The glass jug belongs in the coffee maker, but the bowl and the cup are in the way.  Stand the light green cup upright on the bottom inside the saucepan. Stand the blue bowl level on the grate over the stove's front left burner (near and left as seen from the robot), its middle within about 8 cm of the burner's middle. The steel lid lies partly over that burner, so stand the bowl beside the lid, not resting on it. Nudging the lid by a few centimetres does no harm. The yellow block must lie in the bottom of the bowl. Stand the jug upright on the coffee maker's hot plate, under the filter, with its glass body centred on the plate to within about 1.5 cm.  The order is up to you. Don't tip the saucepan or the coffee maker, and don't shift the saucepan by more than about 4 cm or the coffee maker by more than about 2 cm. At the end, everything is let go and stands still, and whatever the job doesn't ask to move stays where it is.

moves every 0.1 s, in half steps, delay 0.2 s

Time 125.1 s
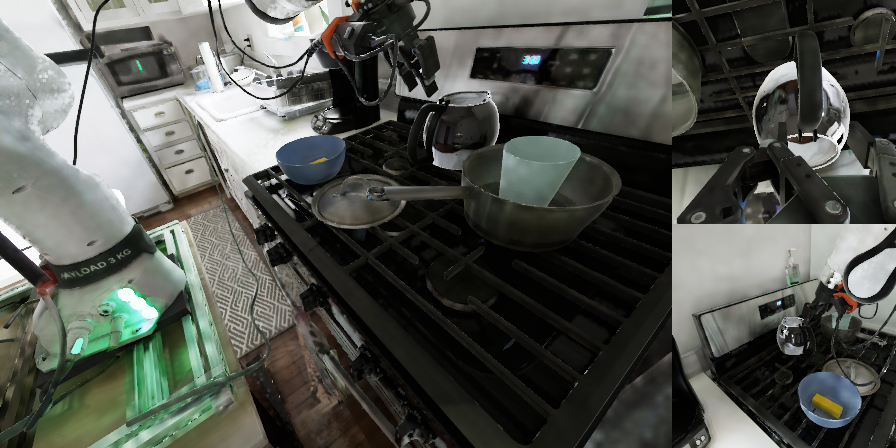C539 R537538393547586519461500592056e419428335

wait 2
R504524503
R509544504
R517566507
R526580511
R526570511
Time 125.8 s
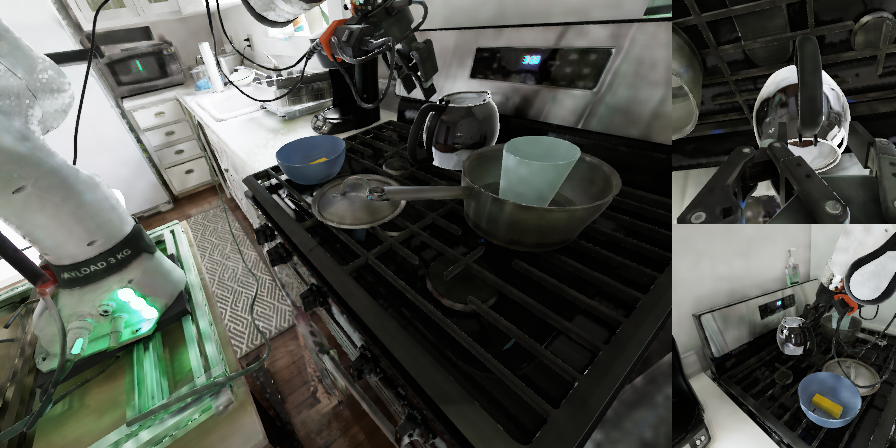C539 R536540392546587519461501592056e420428335

R531564515
R535552518
R533536519
R534534520
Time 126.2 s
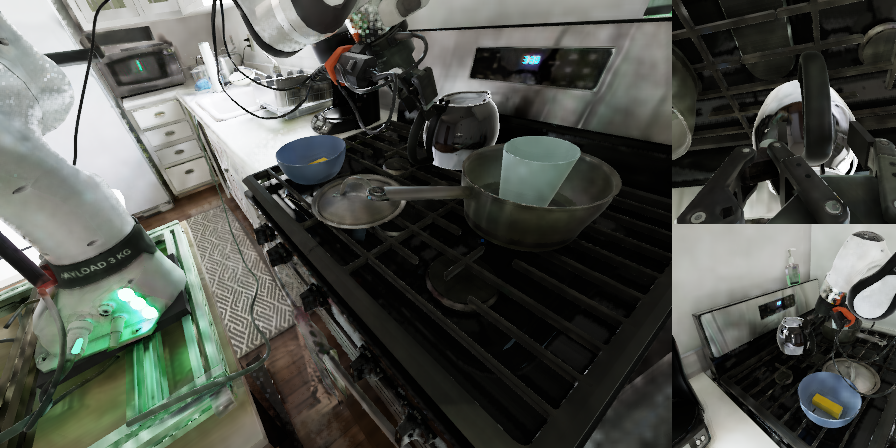C539 R537550392546587518461501592056e427430337

R533530519
R531530520
R527524517
R527524517
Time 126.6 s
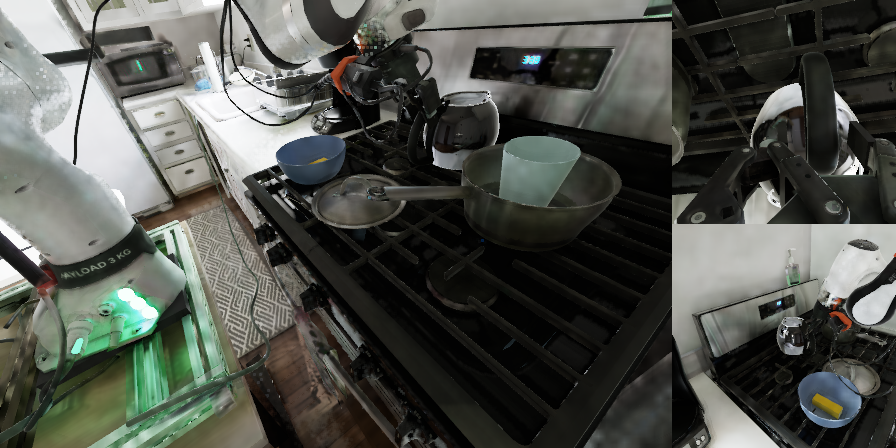C539 R539553393546587518461501592056e430432338

R526524515
R529524516
R529526516
R526522515
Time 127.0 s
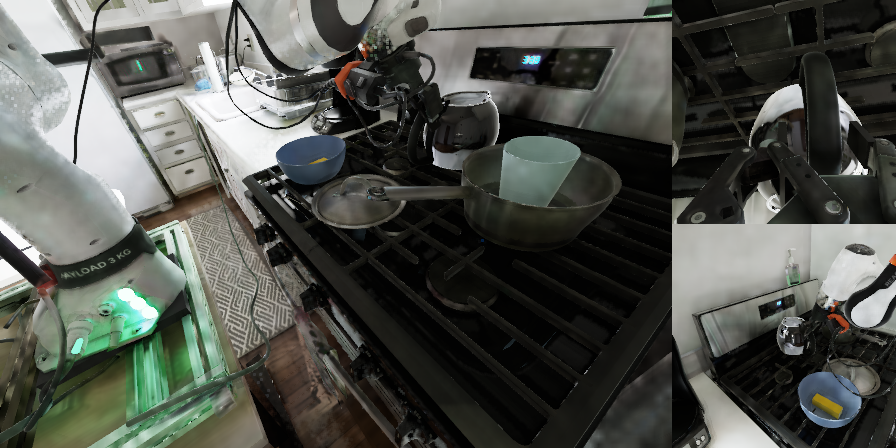C539 R540555394546587518461501592056e433433339

R524518515
R520514512
R518510513
R515510510
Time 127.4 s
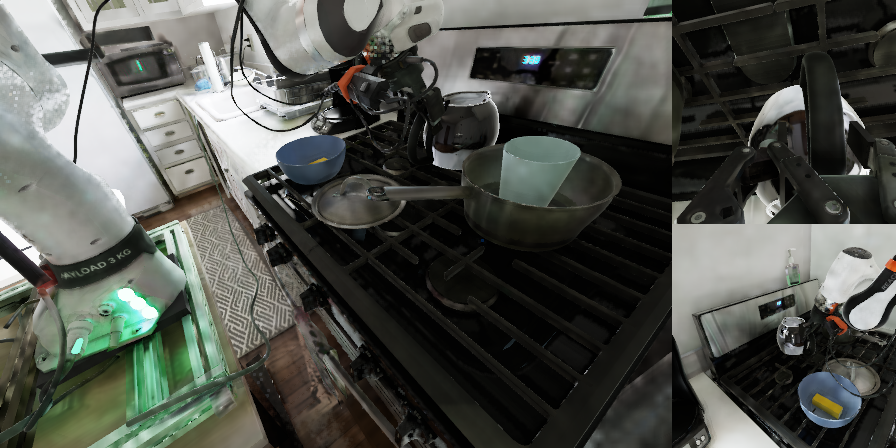C539 R541557394546587519461501592056e435434340

R511508508
R506504503500500500460
R503500501500500500460
R499498498500500500460
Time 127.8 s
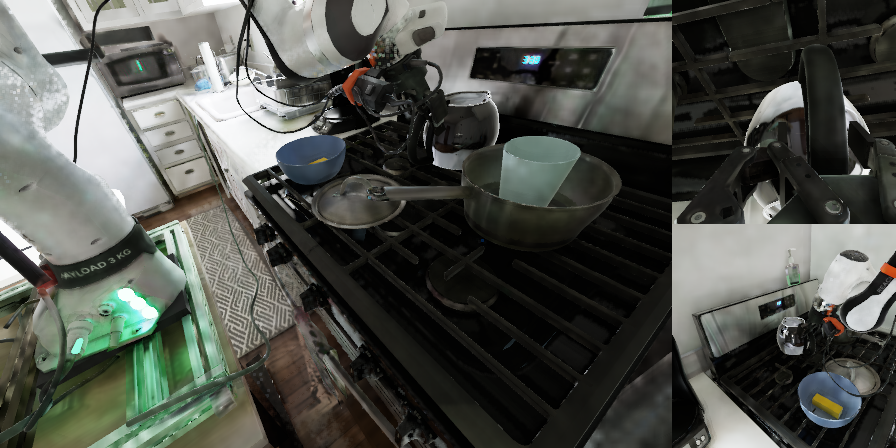C539 R543558395546586519461500592054e437435341

R497496499500500500460
R497496499500500500467
R496496497500500500476
R496496497500500500475
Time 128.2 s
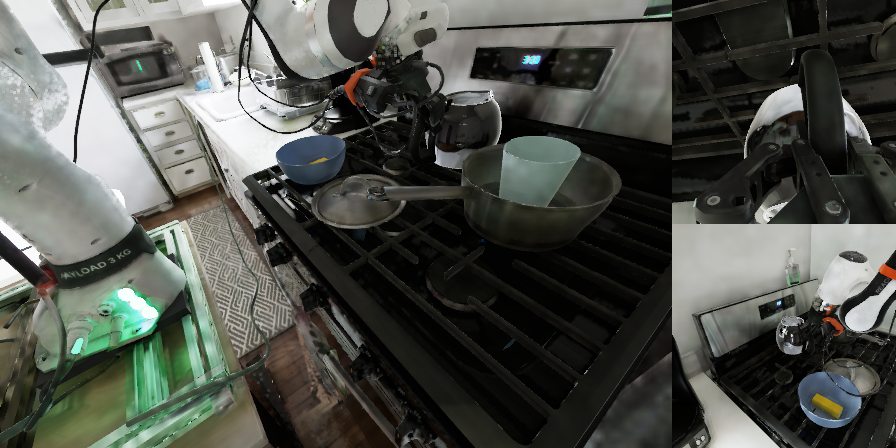C539 R544559396546586519461500592025e438435341

R496496497500500500475
R496496497
R496496497
R496496497
R496496497
R496496497
R496496497
R496496497
R496496497
R497498499
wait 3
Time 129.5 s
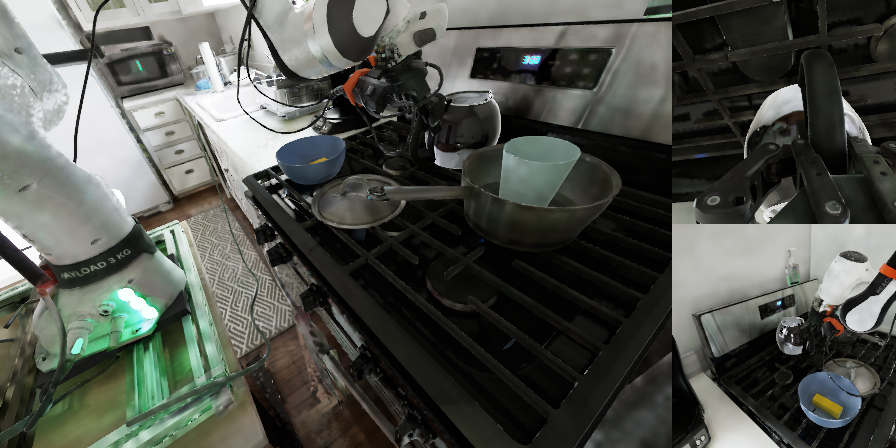C539 R543559396546587519461500592025e437435341

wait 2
R501472502
R501446502
R489424508500498500490
R476410515498494501490
R454424529497488499490
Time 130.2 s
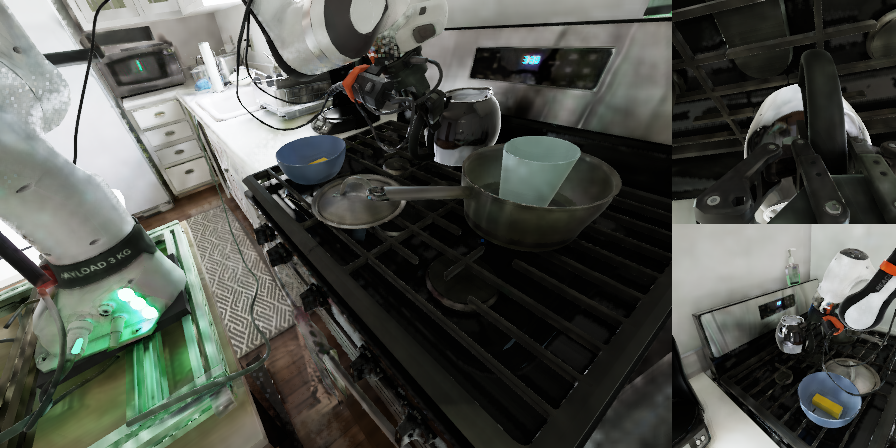C539 R543554396546586520461499592025e435434340

R437442539497484499490
R424464545498482501490
R423480546496482502490
R425486550496480502490
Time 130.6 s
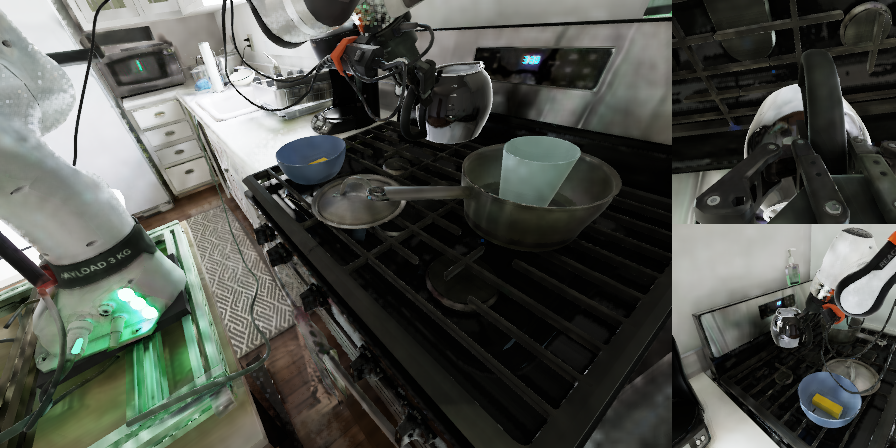C539 R538545402546586523457499590025e427430338

R426486553497480499490
R428484557498480501490
R427484559500480500490
R427482559500480500490
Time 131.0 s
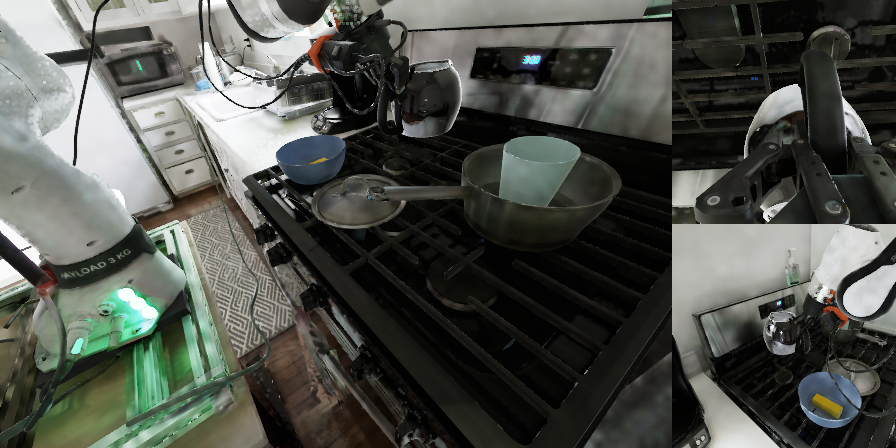C539 R526544409543587526448500586025e421429338

R428484561499480498490
R428486561499480498490
R429486563499480498490
R429488563500480500490
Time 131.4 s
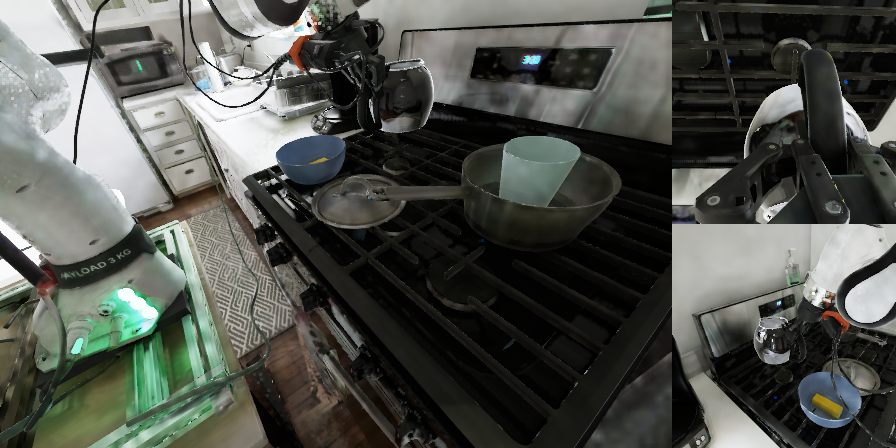C539 R515543418540587530440500580025e416428339

R430486565502480499490
R430488565502480499490
R430488565502482499490
R431492566502482499490
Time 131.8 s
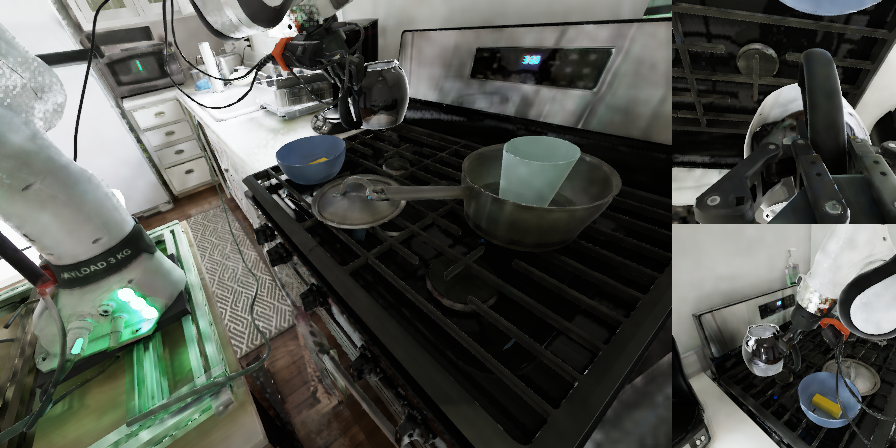C539 R502543428536587534431500573025e413427339

R434492567502484499490
R435496569502484499490
R435498569502486499490
R434502572502488499490
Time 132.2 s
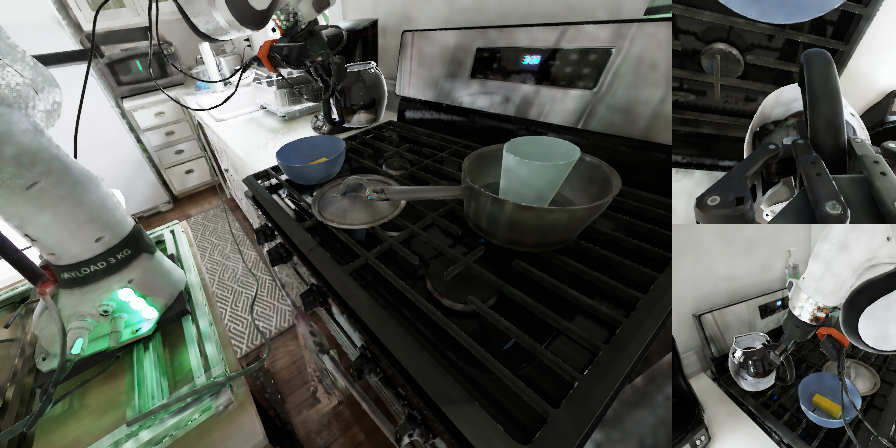C539 R493544436533587536425500567025e411427340

R435506573504488498490
R437512577504490500490
R439514581505490502490
R442514586505490502490
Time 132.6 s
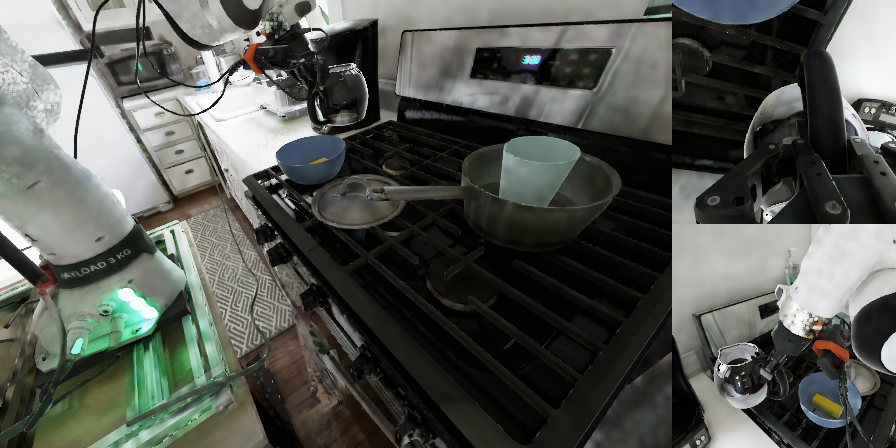C539 R482545444531587538421502561025e410427341

R445510591508490502490
R463504579508492502490
R466504575506494503490
R470502571506494503490
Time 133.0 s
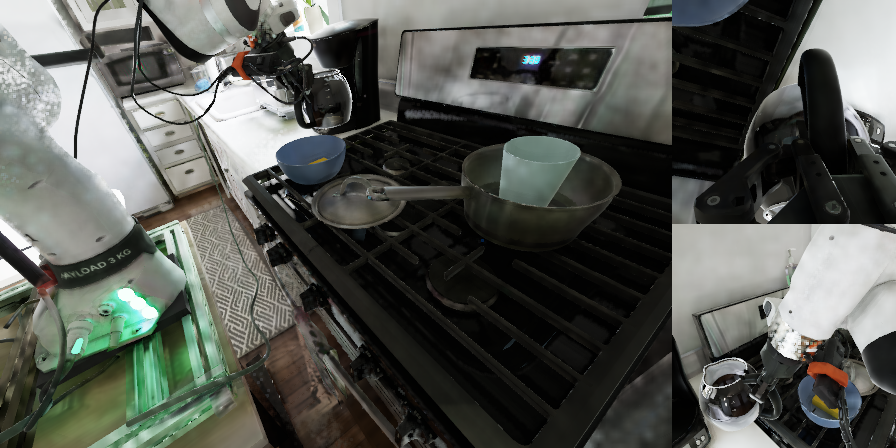C539 R472548451530587539417503556025e412428343

R469502569506494503490
R476502561506496503490
R480502556505496502490
R486500551
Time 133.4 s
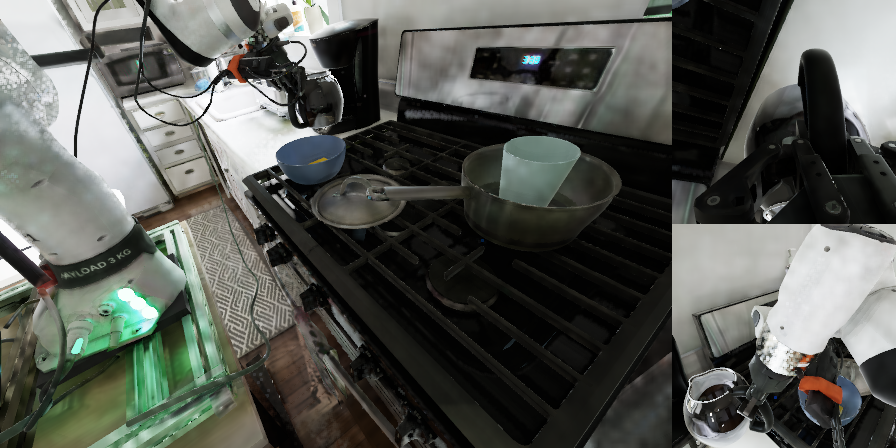C539 R466549457528587541415502553025e415429346

R489500547
R491498543504498503490
R493498542
R493498542
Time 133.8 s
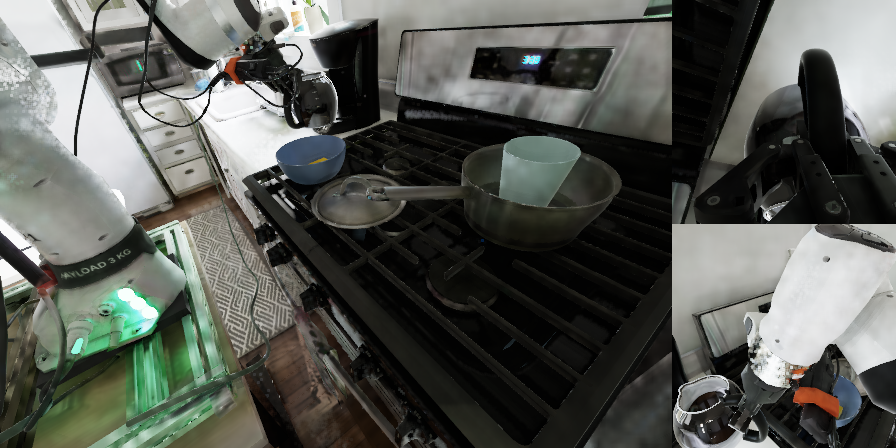C539 R462550460527587542414501551025e417430347

R492500540
R495500537
R499498532
R506498528
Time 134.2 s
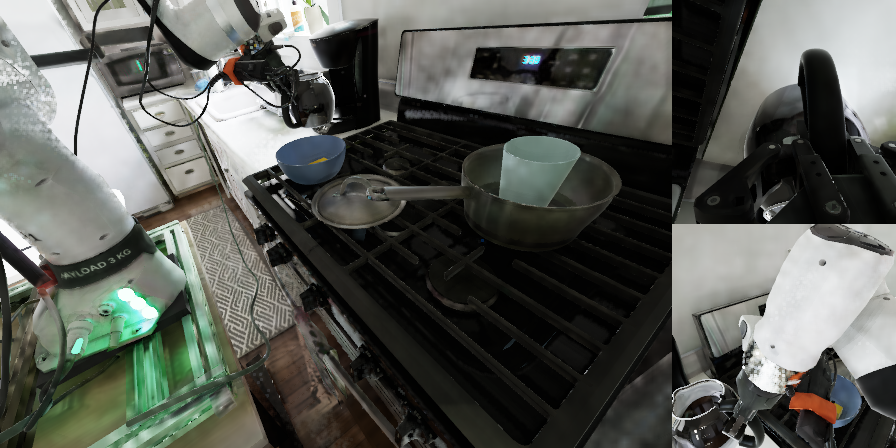C539 R460551463525587543414501550025e417430348

R508496528
R509496525
R509496525
R506496524
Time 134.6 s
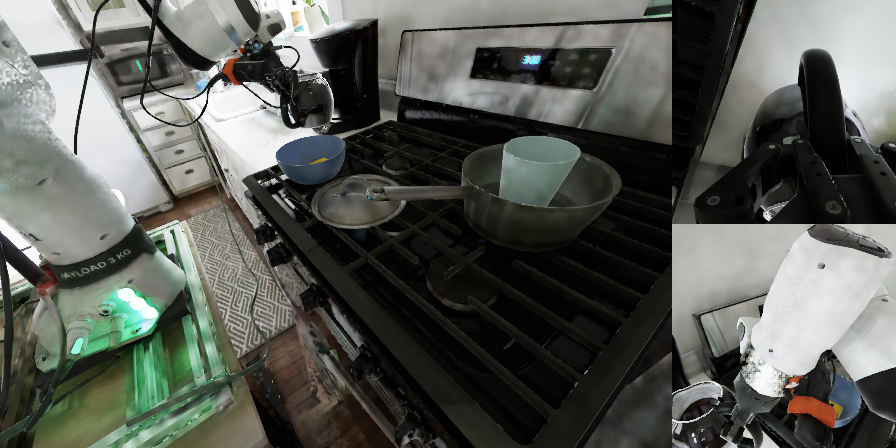C539 R460551463525587543414500551025e418430349

R504500516
R502502508
R501502502
hold
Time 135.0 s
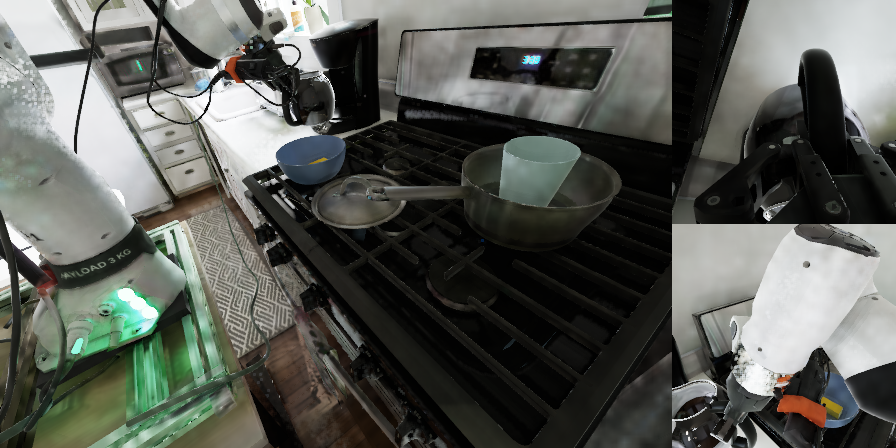C539 R461550466526586543414500551025e419431350

hold
R498498496
R498498496
R498498496
R498498496
R498498496
R498498496
R498498496
R498498496
R500498496
R500498496
R500498496
R500498496
R500498496
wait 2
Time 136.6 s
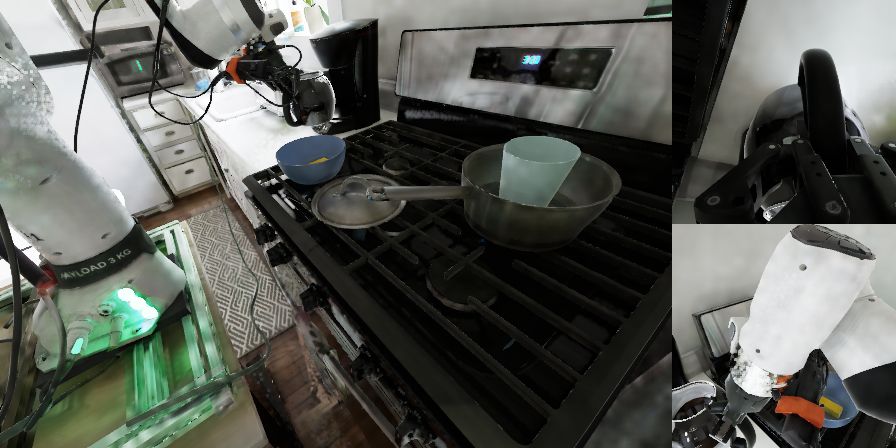C539 R461551467525587543414500551025e420431351

hold
hold
hold
hold
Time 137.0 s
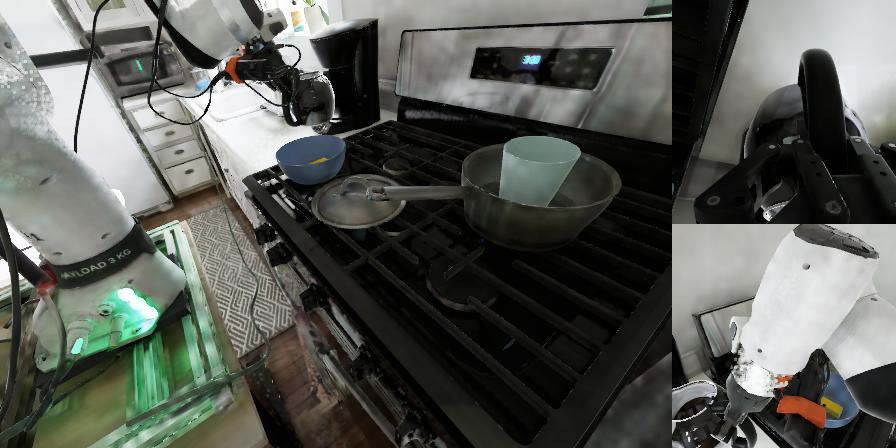C539 R460550466526587543414500551025e420431350

R509504520
R516510539
R524516557
R531524574
R536526583
R540528587
R543526588
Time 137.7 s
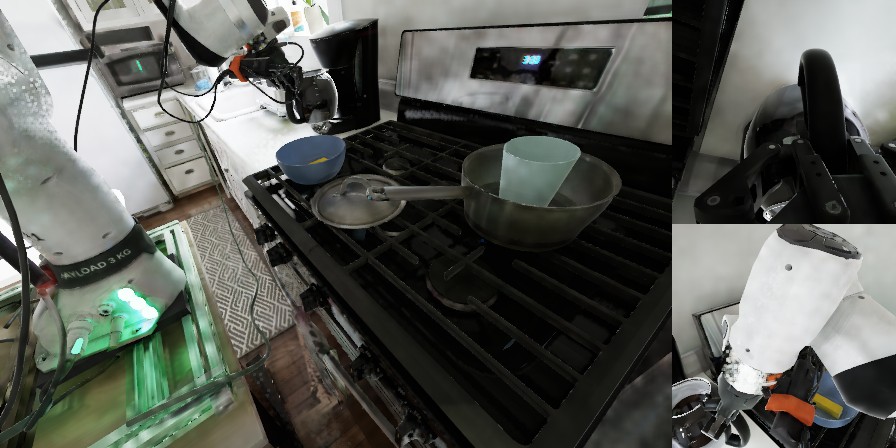C539 R464550471527586543415501552025e423433353

R545522587
R545522585498494501490
R548520585498492501490
R548520581498494501490
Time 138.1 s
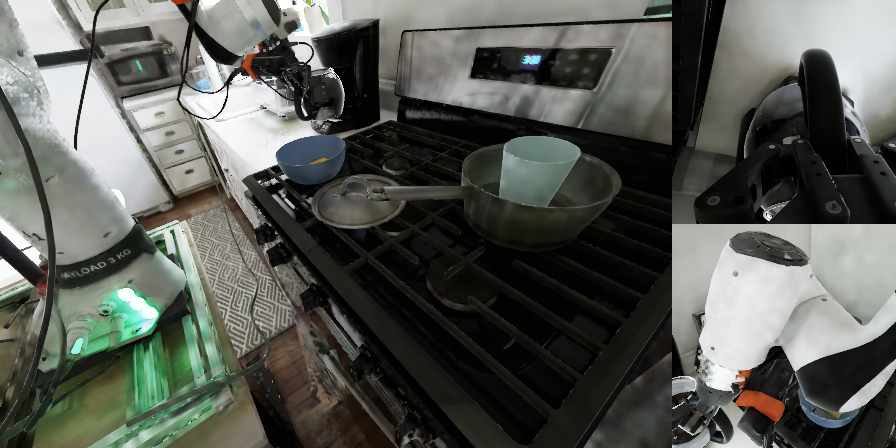C539 R468551479527586543415500553025e428437358

R546520577
R543520572
R539520568
R530520556499494503490
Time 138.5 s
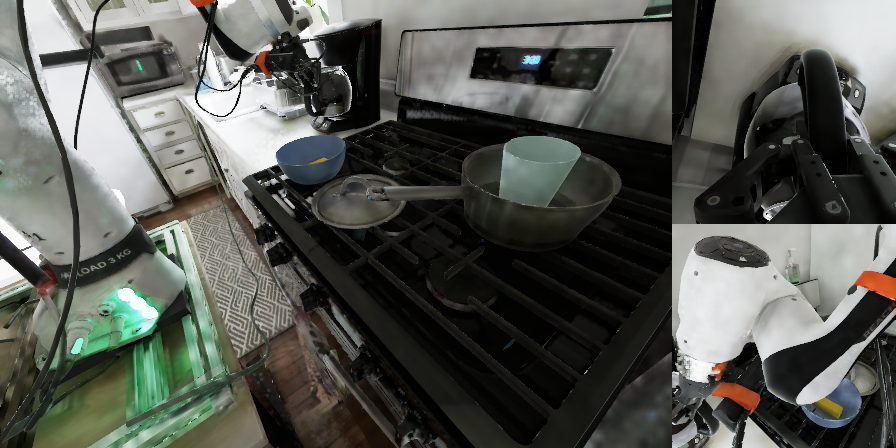C539 R475551487527586543415501553025e434442363

R526522552499494503490
R522522545
R520522541
R516522539
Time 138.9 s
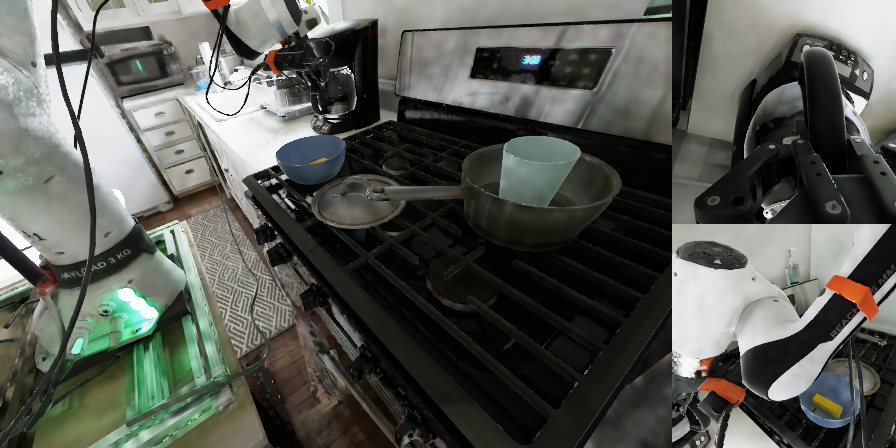C539 R480552492527586543415501552025e437445366

R513528532
R511534526
R507540521
R505540518
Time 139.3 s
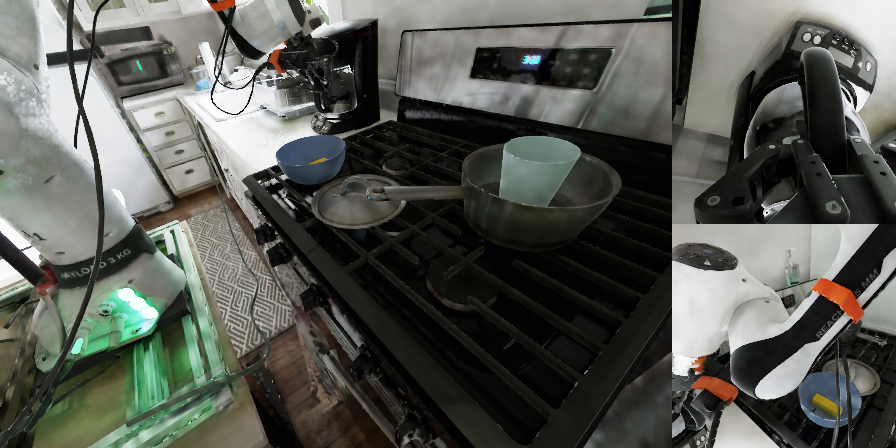C539 R481552495527586543415500552025e439447367

R504536516
R504528516
R505524518
R505522518
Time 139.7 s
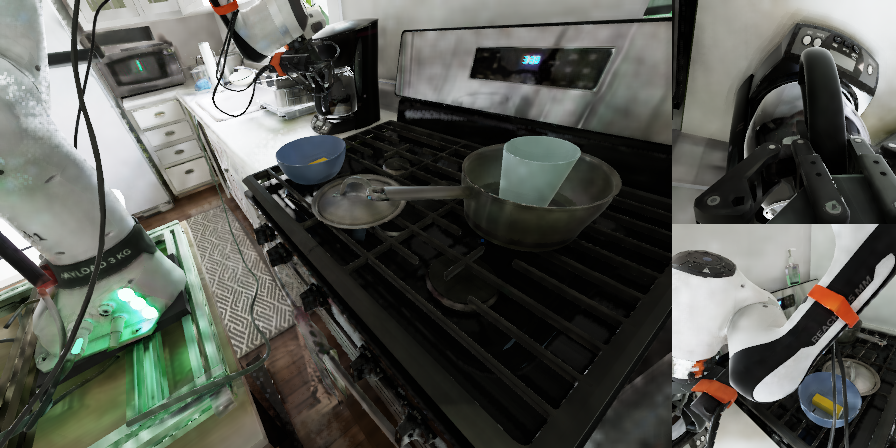C539 R482554496526586543415500552025e440449368

R506522515
R505522513
R503518510
R501512506
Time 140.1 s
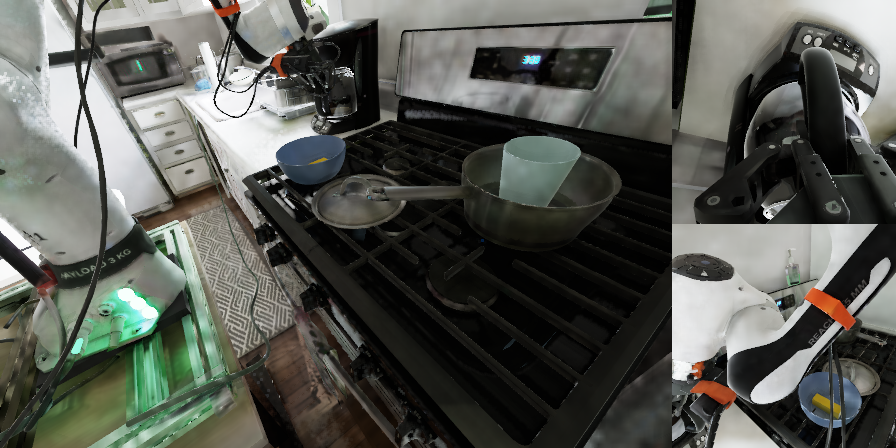C539 R482555497526586543414500551025e440449369

R498512501
R496510497
R495510496
R494510494
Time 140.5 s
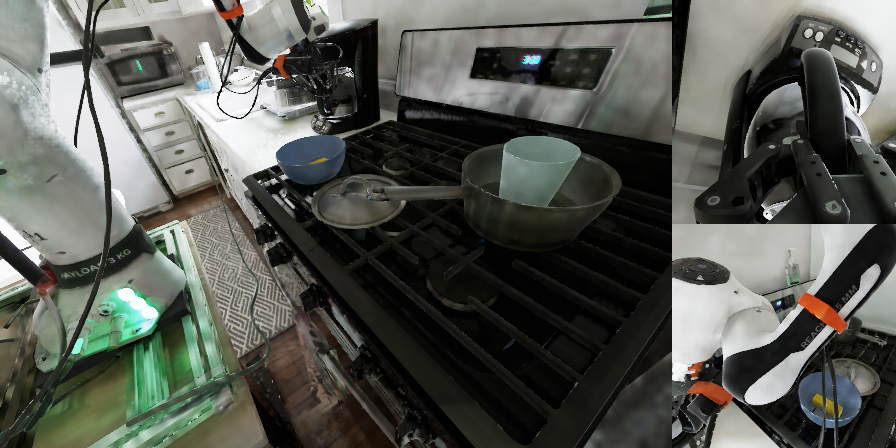C539 R483556498526586544414500550025e441451370

R494510494498500501529
R494510494498500501529
R494510494498500501529
R497504495500500500521
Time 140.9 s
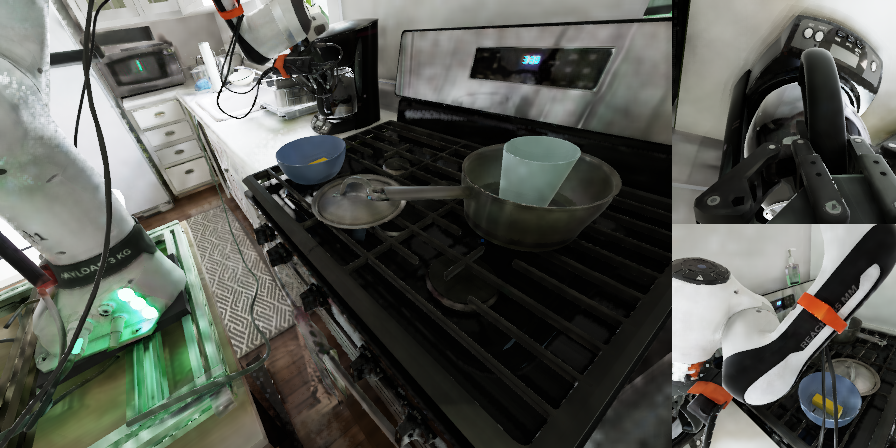C539 R483556498526586543414500550029e441451370

R495476487500502500512
R490452478
R484432466
R476418451
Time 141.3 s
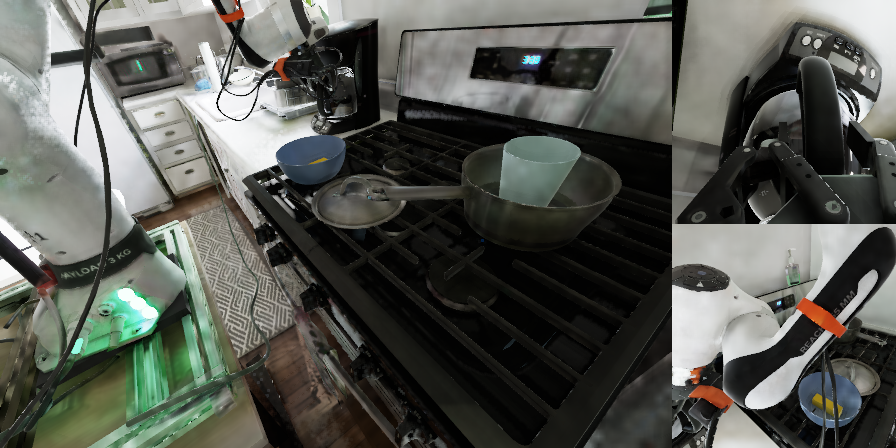C539 R482558498525587543414500550054e441451371

R468410433
R464408417
R463414411
R464422408494500497500
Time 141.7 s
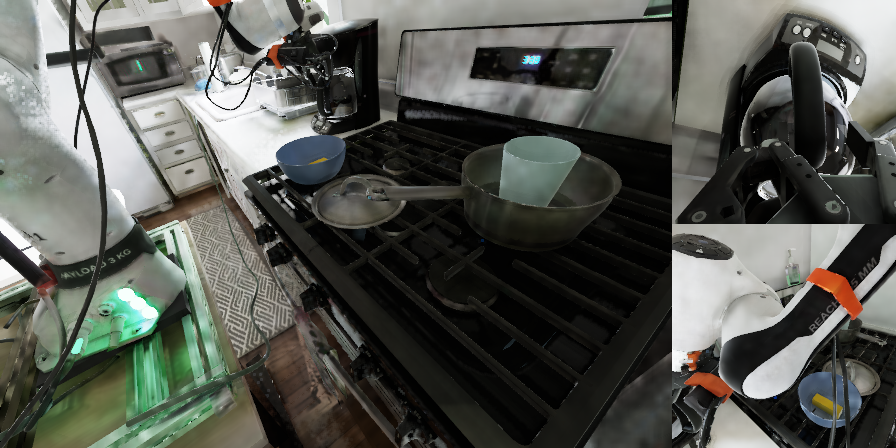C539 R479548497524586545414498550054e437446366

R473448424494500497500
R483470439494502497500
R492490455494502497500
R495498466
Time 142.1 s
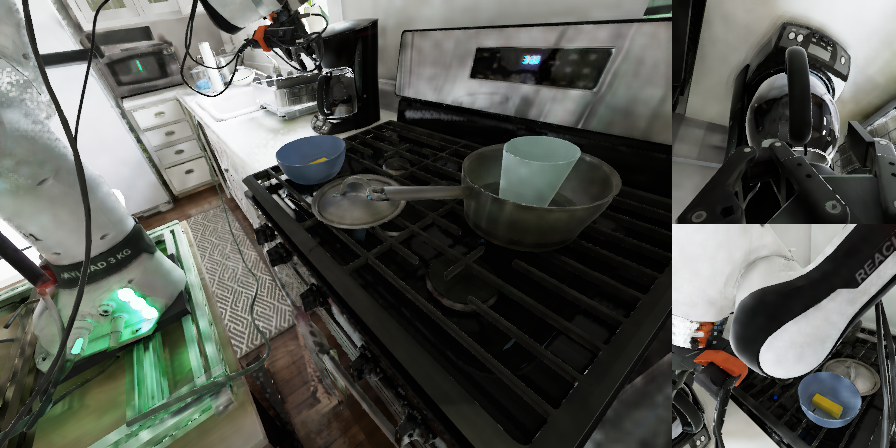C539 R475537489524586545413498550054e431438359

R498498471
R500496475
R500492479
R499492485
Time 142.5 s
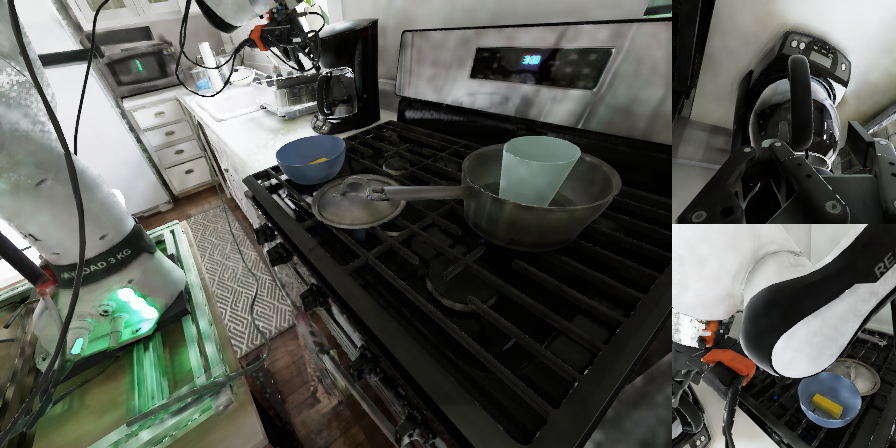C539 R474537487524586544413499550054e429437357

R498494492
R498496496
hold
hold
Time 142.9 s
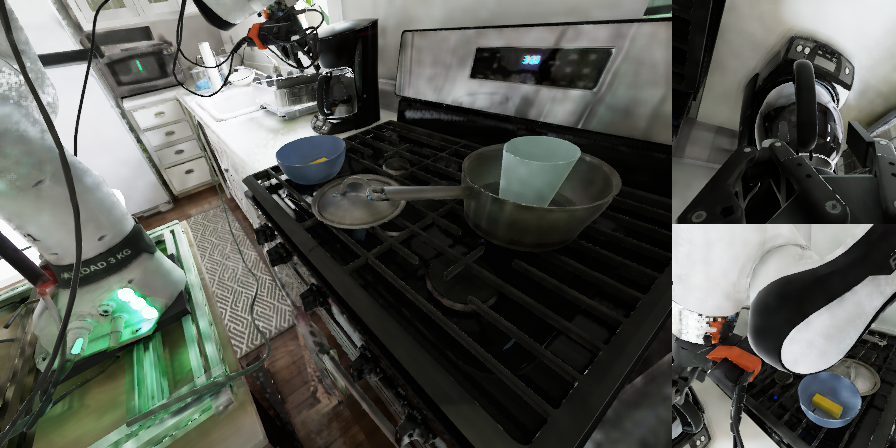C539 R474536484526587543414501550054e428435355

R502502504
R500502504
R500502504
R500502504
R500502504
R500502504
R500502504
R500502504
R500502504
R500502504
R500502504
R500502504
R500500504
R500498504
R500498504
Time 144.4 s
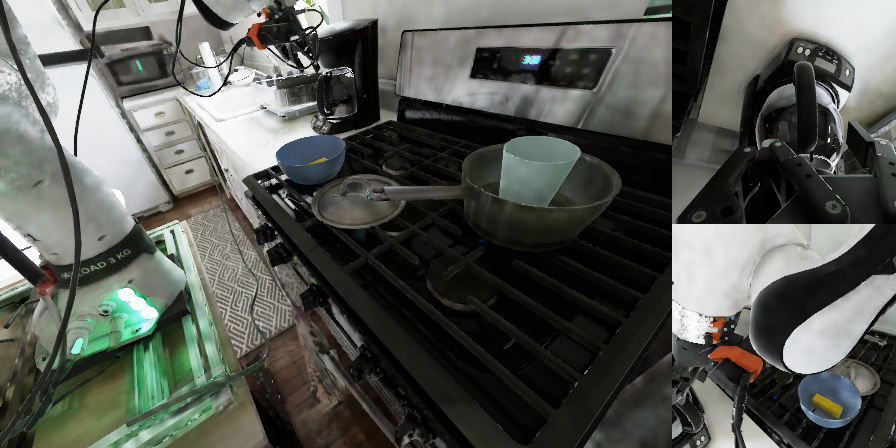C539 R474536484526587543414501551054e428435355

R500498504
hold
hold
hold
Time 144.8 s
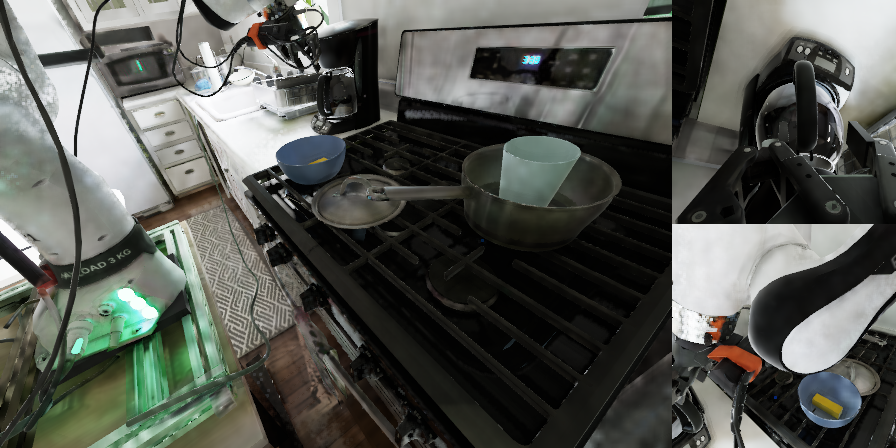C539 R474536484526587543414500551054e428435355

hold
hold
hold
hold
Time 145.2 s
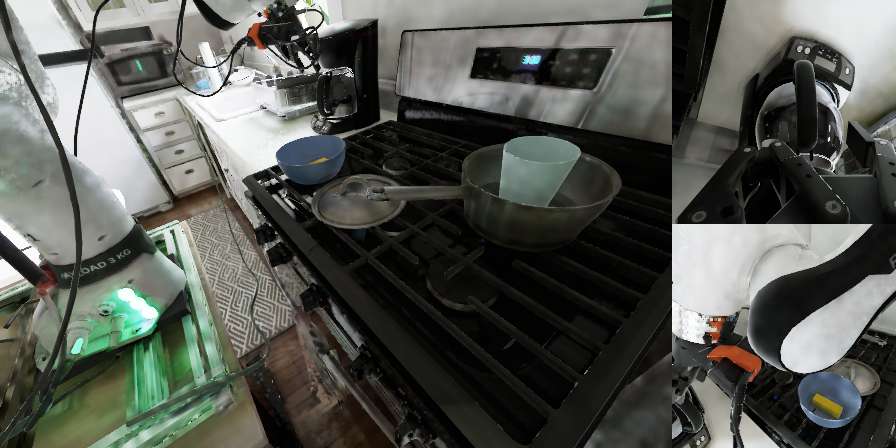C539 R475536484525587543414500551054e428436355

hold
hold
hold
hold
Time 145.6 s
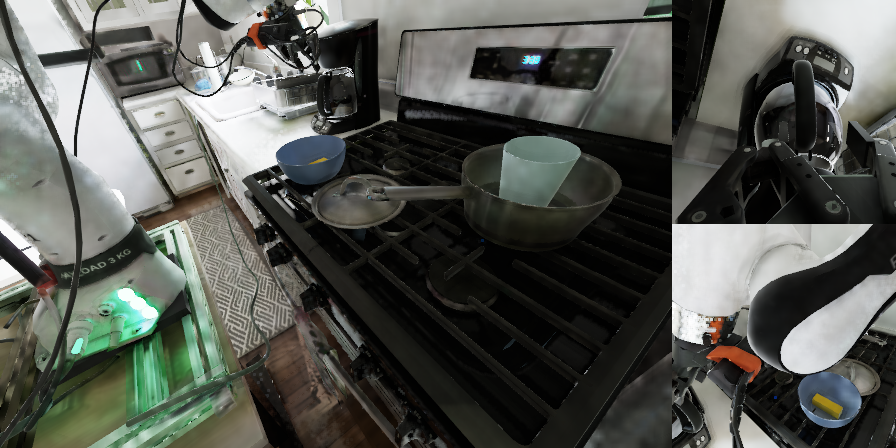C539 R474536484525587543414500551054e428436355

done
